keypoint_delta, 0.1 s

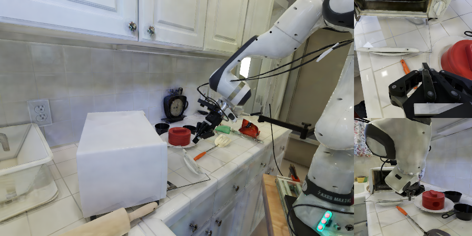R 107 349 769, -60 77 -23, -37 -1 93, 0. Camera 417, 2 30 95, 100 -6 0

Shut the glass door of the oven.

R489542502499499498499499498
